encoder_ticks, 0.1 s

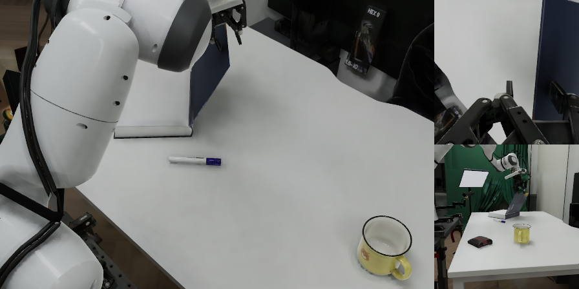R joints 6 42 31 -83 -45 119 3, 681 298 222, 24 -24 -94, -71 62 -33, 45. Camera -60 -417 938, 48 49 -72, 71 -70 0
2112,2527,2403,1109,1537,3397,2088,45

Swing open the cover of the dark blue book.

2077,2702,2415,1320,1628,3370,1930,45
